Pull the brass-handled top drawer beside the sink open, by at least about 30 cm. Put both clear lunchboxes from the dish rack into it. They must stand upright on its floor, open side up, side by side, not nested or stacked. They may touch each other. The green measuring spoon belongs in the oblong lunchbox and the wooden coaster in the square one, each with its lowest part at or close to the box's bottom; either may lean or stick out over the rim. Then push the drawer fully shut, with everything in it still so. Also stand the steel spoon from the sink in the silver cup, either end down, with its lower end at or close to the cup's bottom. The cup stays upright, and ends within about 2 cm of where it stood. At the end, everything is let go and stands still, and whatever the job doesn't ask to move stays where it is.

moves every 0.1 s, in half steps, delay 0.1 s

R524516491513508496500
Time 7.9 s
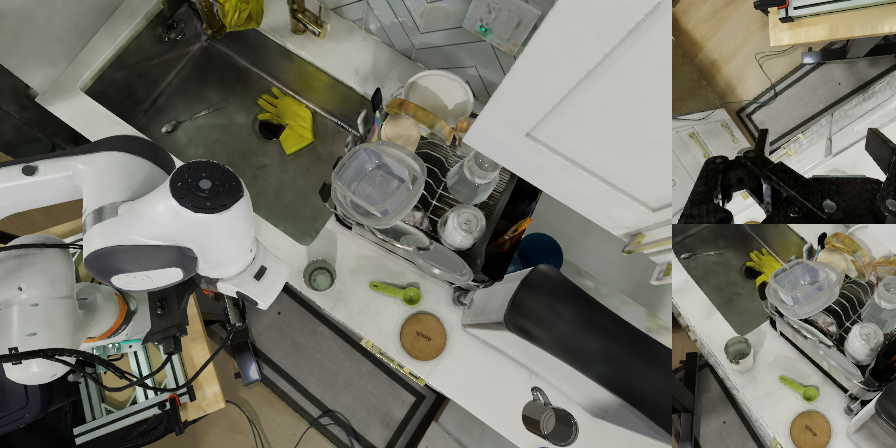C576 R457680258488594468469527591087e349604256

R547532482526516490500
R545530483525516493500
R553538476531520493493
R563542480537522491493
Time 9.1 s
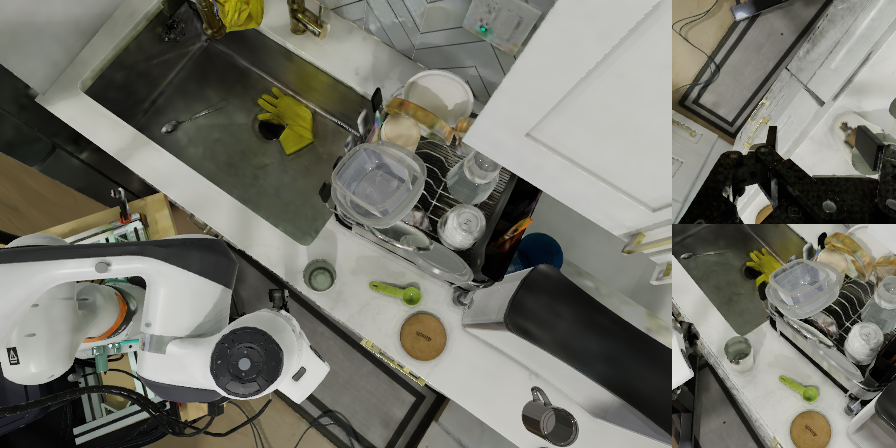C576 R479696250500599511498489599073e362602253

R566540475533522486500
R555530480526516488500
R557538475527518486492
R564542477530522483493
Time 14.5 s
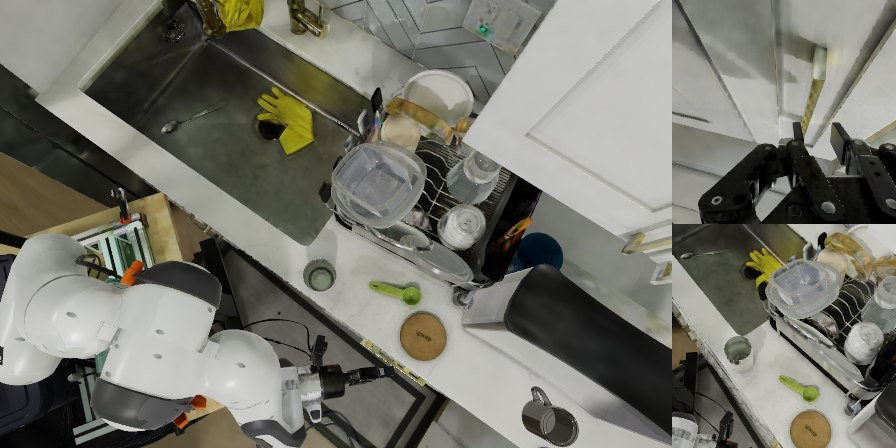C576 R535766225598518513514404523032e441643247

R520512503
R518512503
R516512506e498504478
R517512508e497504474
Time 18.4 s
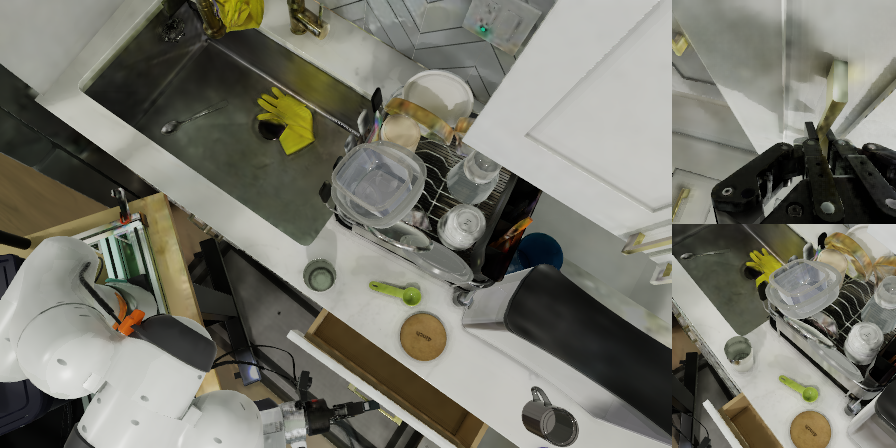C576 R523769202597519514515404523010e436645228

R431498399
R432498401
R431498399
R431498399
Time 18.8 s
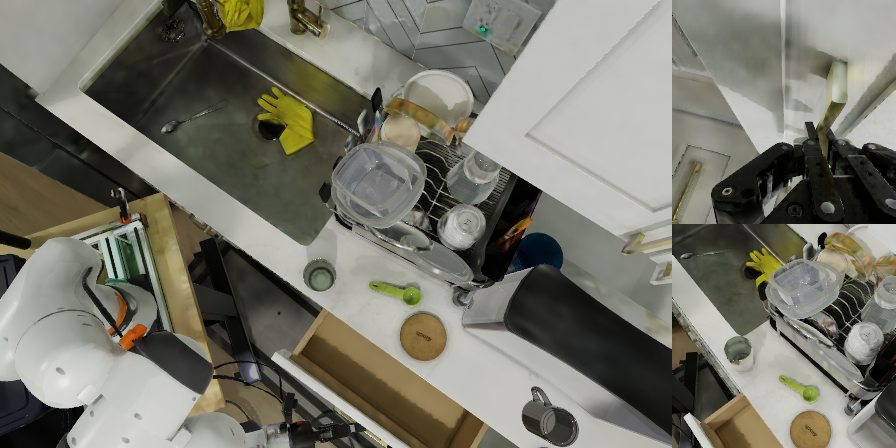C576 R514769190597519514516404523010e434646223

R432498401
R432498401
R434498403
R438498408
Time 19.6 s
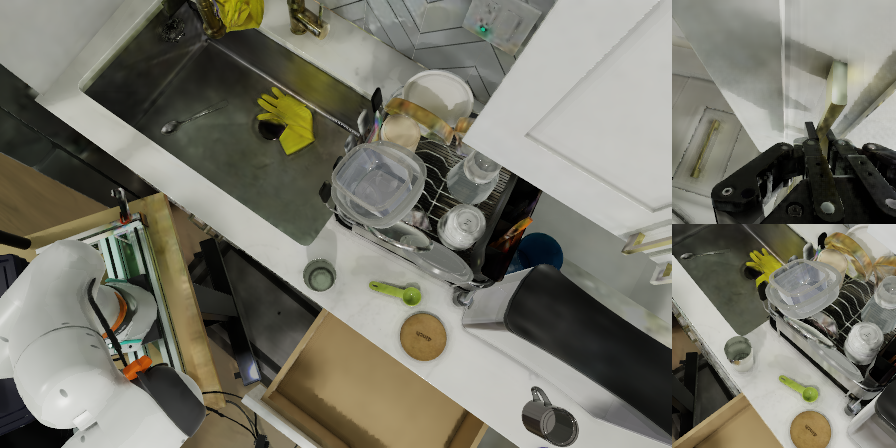C576 R499769169597519512516404523010e429649214

R470498455
R473498458
R476498461
R477498463
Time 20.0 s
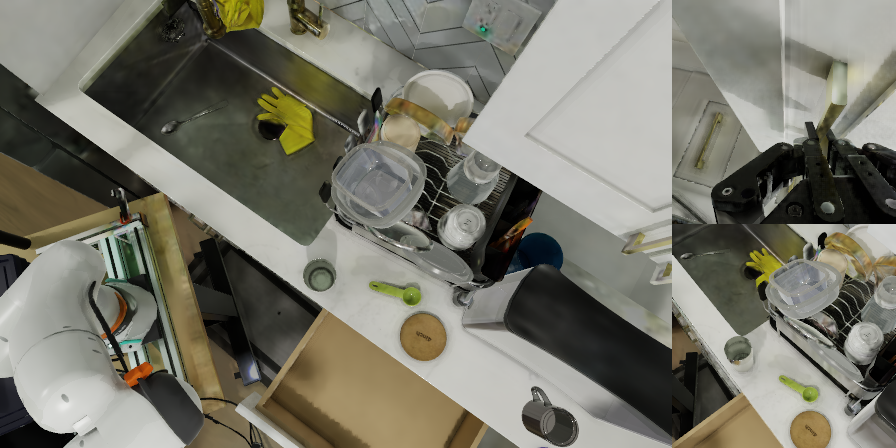C576 R497769165597519512516404523010e428650212

R477498465
R477498465
R480498466
R481498470
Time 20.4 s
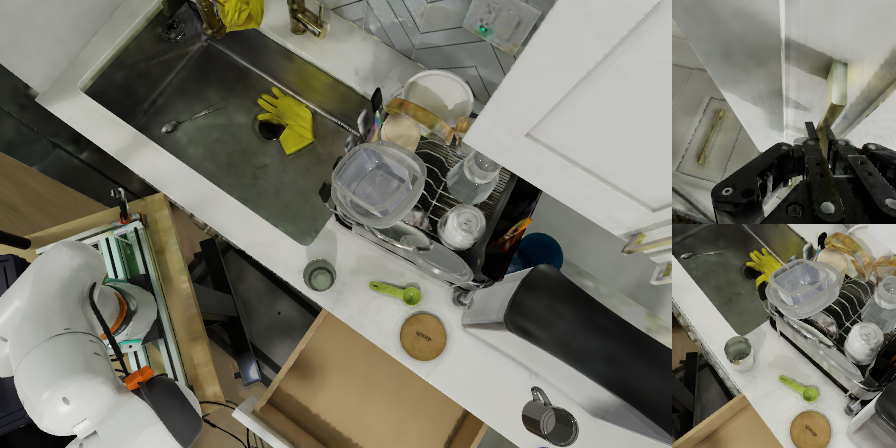C576 R495769163597519512516404523010e428651211

R484498475
R488498479
R488498481
R490498480
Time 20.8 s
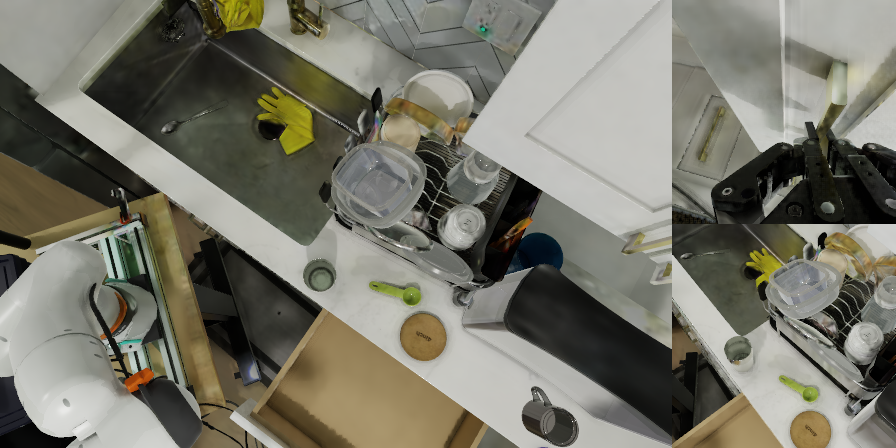C576 R494769162597519512516404523010e428651210

R491498482
R494498485
R498498492
hold
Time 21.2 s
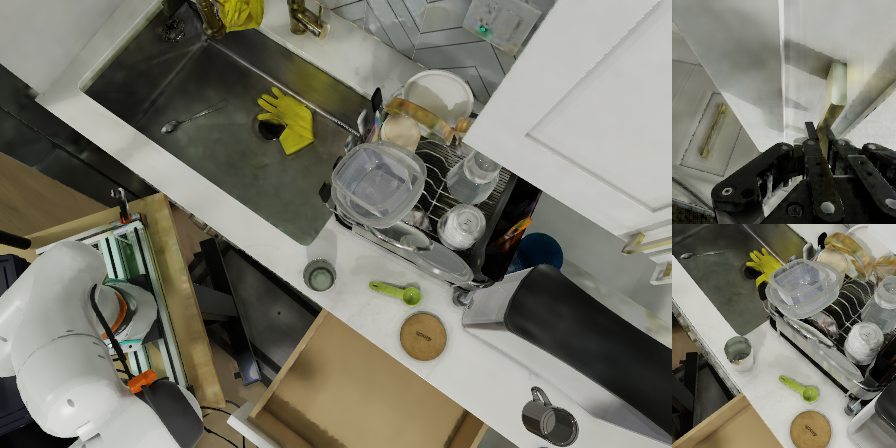C576 R492769159597519512516404522010e428652210

R506498505
R506498507
R506498507
R506498507
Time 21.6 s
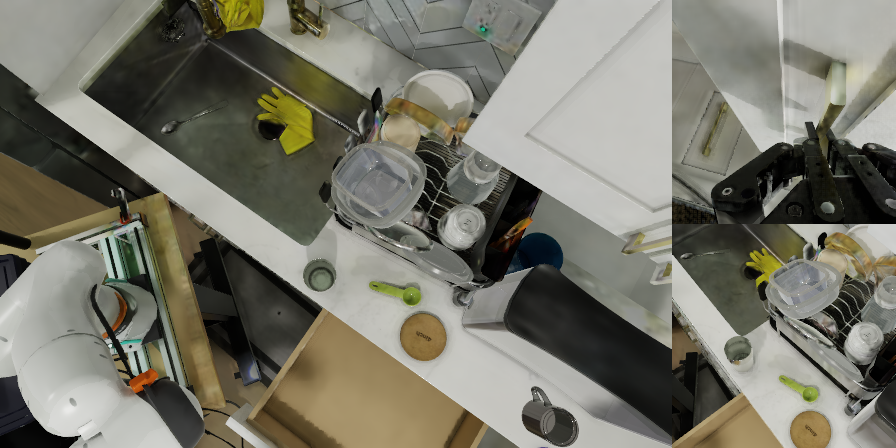C576 R492769159597519512516404522010e428652210

R506498507
R506498507
R506498507
R506498507
R506498507
R506498505499500498526
R506498505499500498526
R506498505499500498526
R505498503499500498516
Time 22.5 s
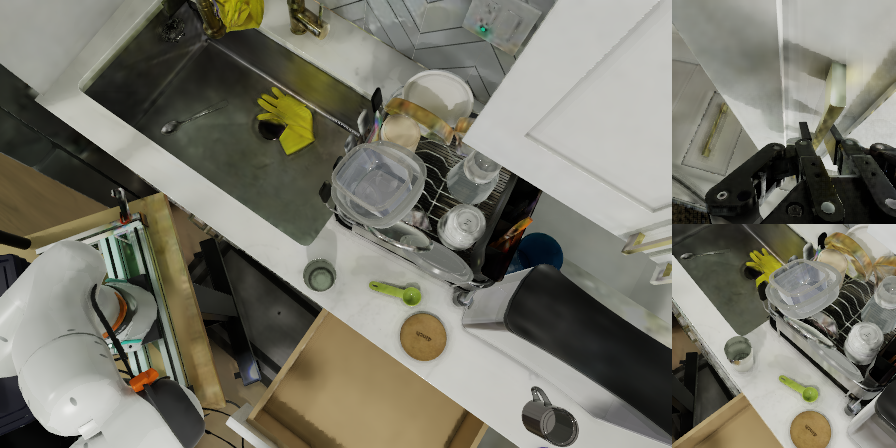C576 R493769160597519513516404522032e428652210

hold
R499496496
R499496498
R499496498
R499496498
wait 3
R472484496499506496500
R444470495498508492500
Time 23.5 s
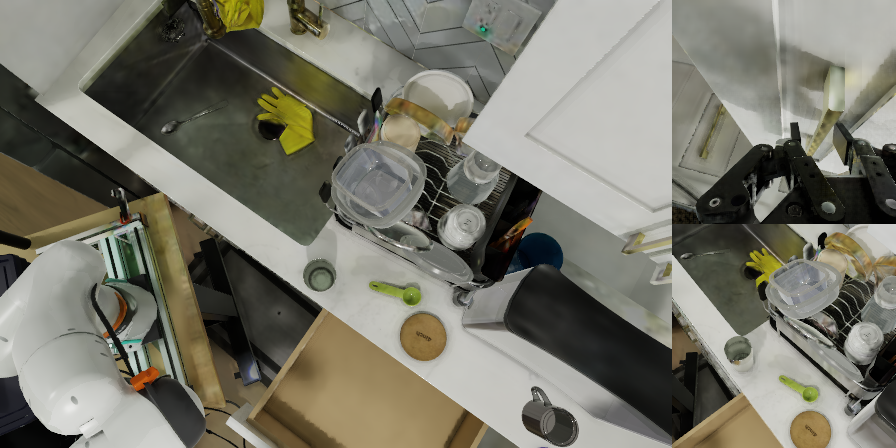C576 R493769159597519513516404522036e428652210

R443470496498510492500
R424446505495518483500
R413422517493526475500
R406400534489530470500
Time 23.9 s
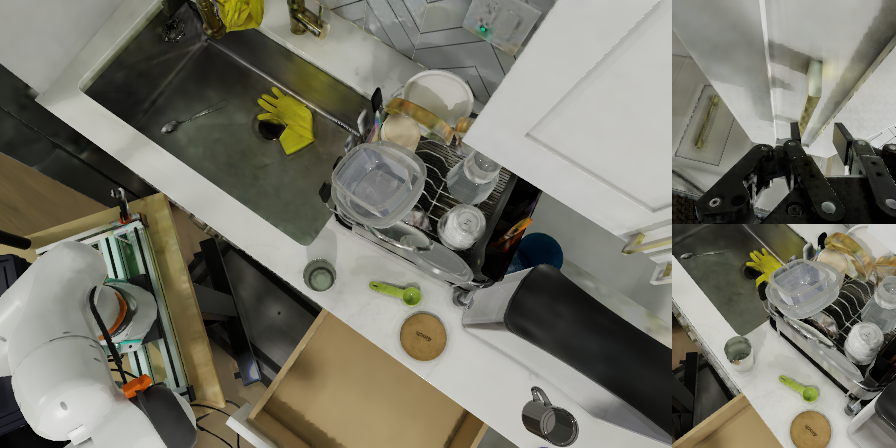C576 R485763159599510506508403522036e424649208

R403386547489532470500
R424378568483520486500
R447372584477510500500
R479378594474494518500
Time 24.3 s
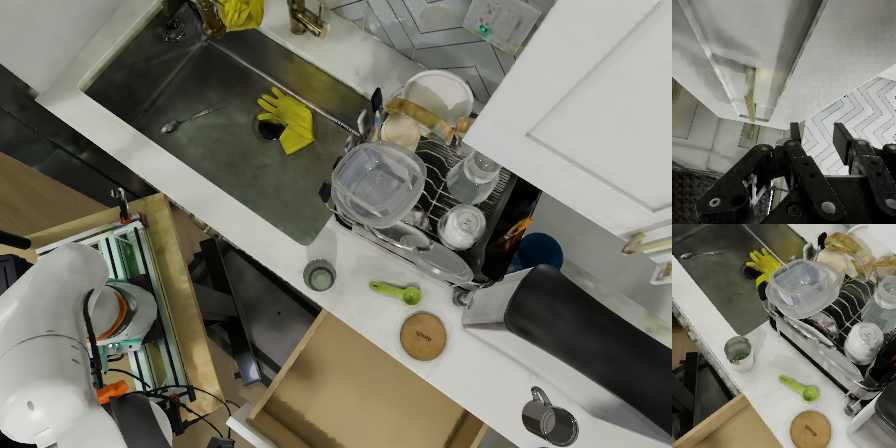C576 R473748165600497493500404528036e418638212

R502388606474482531500
R515400608472474539500
R521408608472472541500
R518412605472470541500
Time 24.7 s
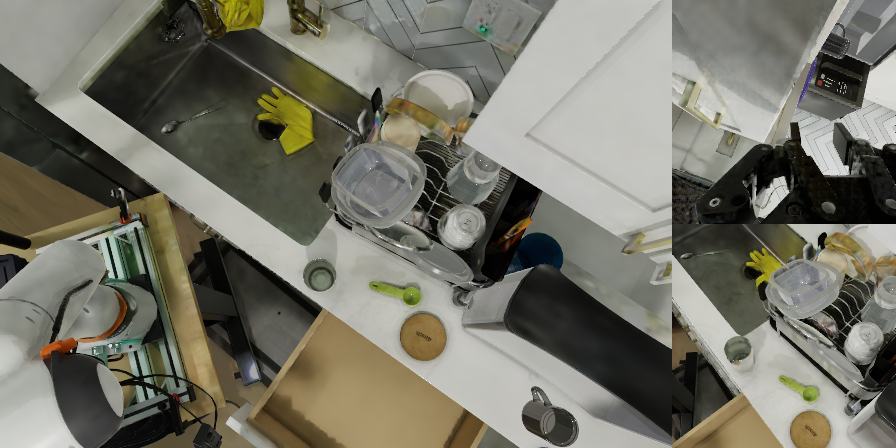C576 R475734178599514502512410541036e407618227

R513416602472470539500
R510418599474472539500
R509420593476474538500
R510420593476474538500
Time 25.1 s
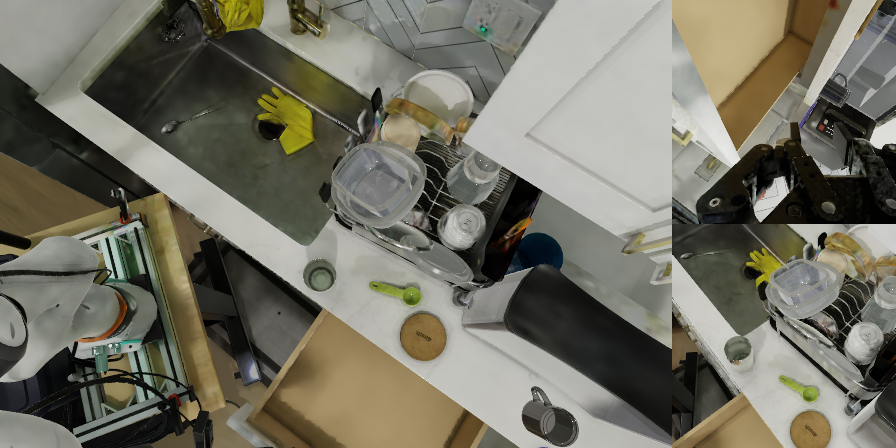C576 R480724191593535513522420556036e387605243

R514420592476472538500
R518422589476472538500
R518424584474472539500
R518426582474474539495
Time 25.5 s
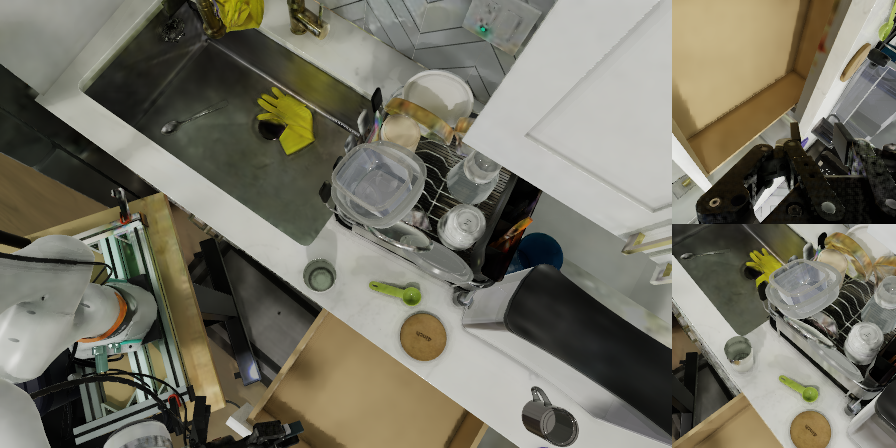C576 R483713206581555521528433569036e369601254

R520426582472476539495
R521424588471478538495
R523422593471478538500
R520428584472484533500
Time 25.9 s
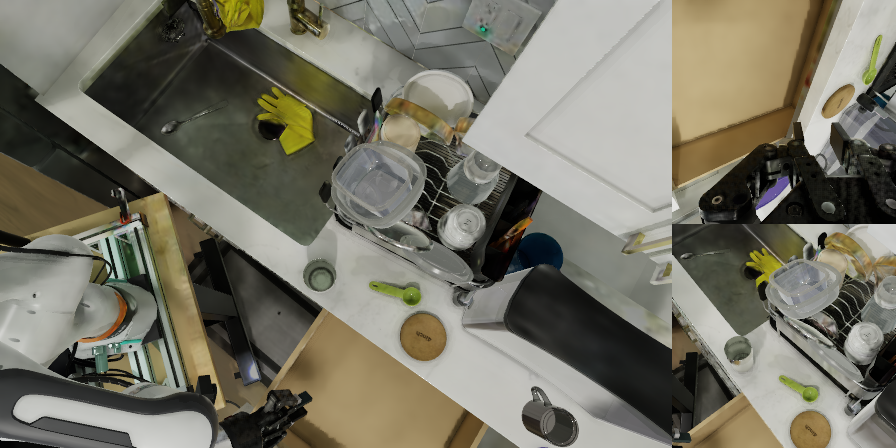C576 R487703221563573524529448581031e359602261

R519434572475488528500
R519440565480490525500
R514456540487492518500
R514458540488494516500
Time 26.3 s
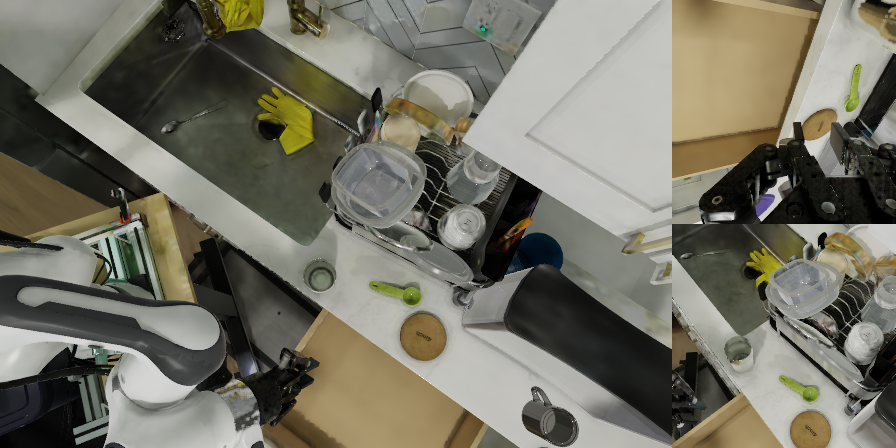C576 R490694235551583520529461588031e356603269

R515458546486496517500
R517452560485496519500
R516456547487498514500
R517454551489500512500
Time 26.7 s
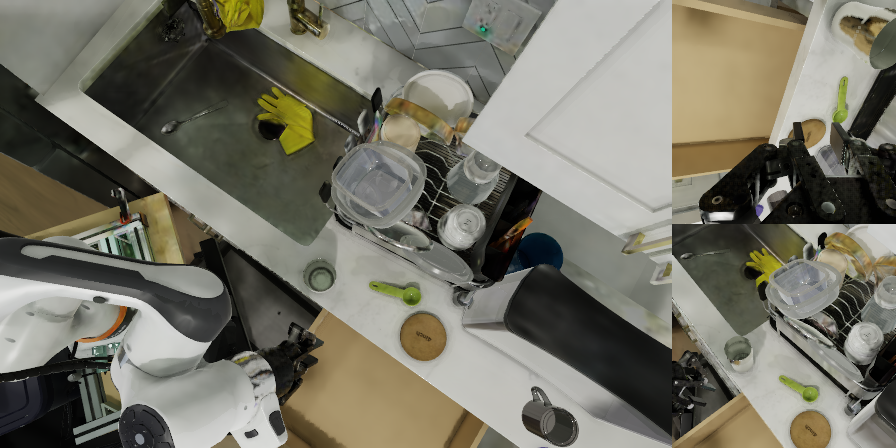C576 R492690244544588517529468590031e356603273

R515456552487502512500
R516454562487502514500
R514460548489502512500
R515458552490504509500
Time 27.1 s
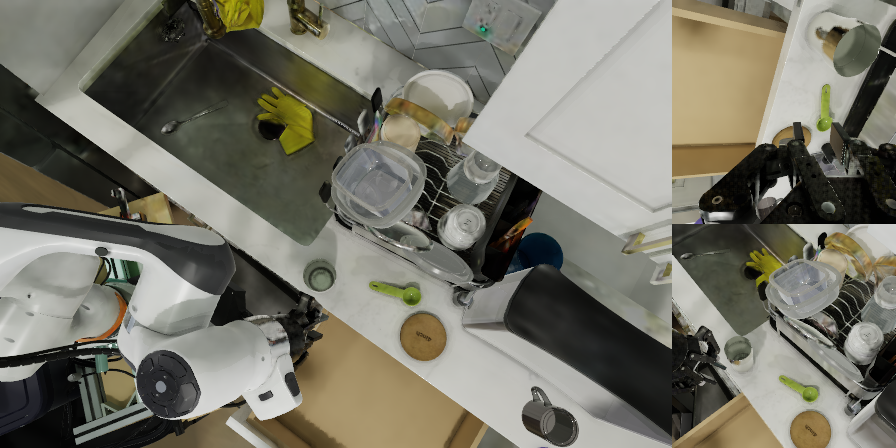C576 R494686255539591514530473592031e355604276

R516460554490506507500e500502508
R517458564488508508500e500502508
R515462550489508505500
R515464558490508503500
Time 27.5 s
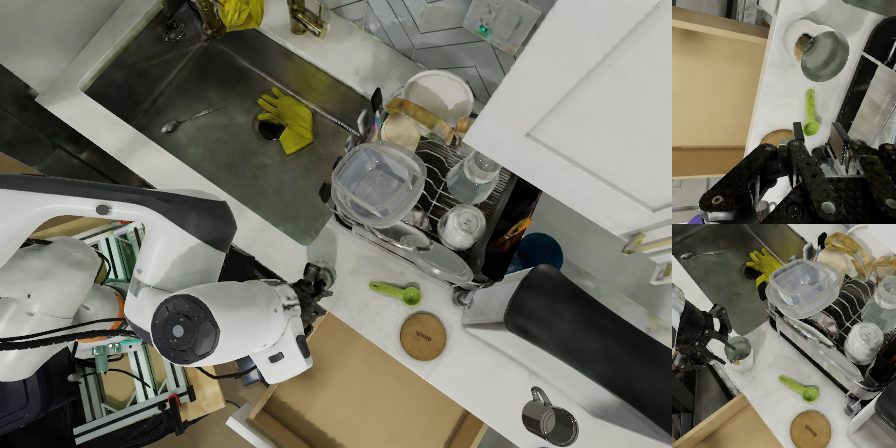C576 R495683265536593510533478592031e356604278

R515464564492510500500
R516464575492512500500
R513466559494510500500
R512466561493512498500
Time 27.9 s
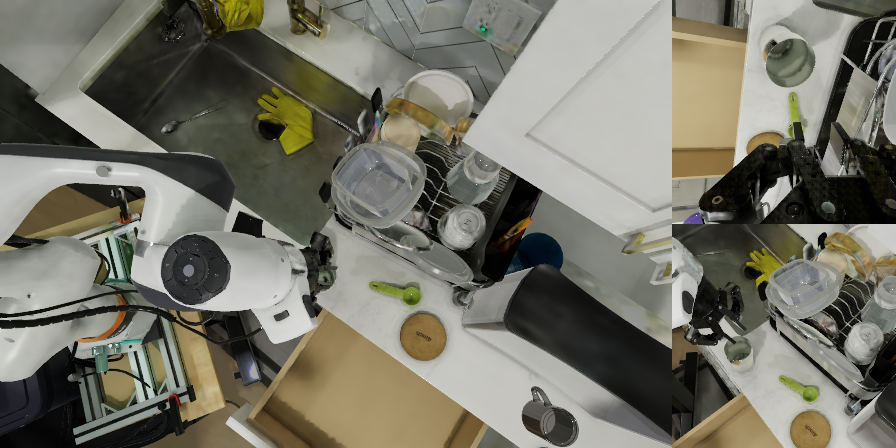C576 R497681276535593507537479591031e355605280

R513466565493514496500
R516466575494518495500
R514470556494514495500
R517470558493516492500
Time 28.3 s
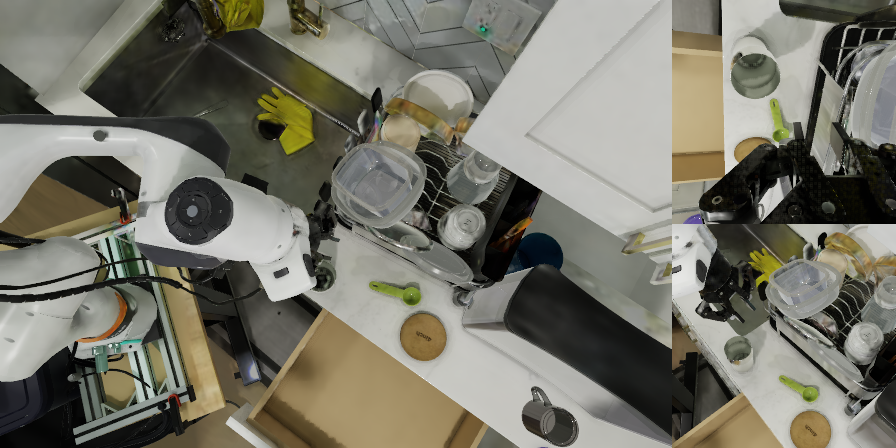C576 R498679288536593505542479588031e355606282

R519470557493520490500
R521470565494522487500
R520470553494518487500
R520470546494518487500
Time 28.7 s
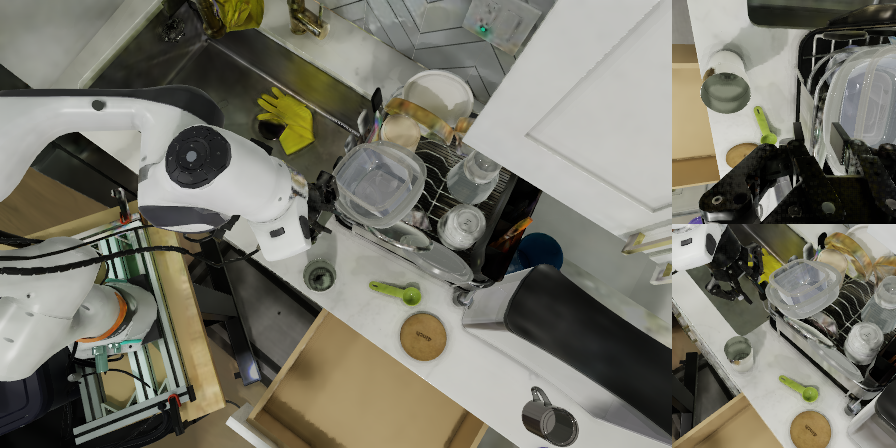C576 R498679299539592502548478585031e355607285

R519470536494516487500
R520470532495514489500
R520470527495512489500
R519468522495512489500
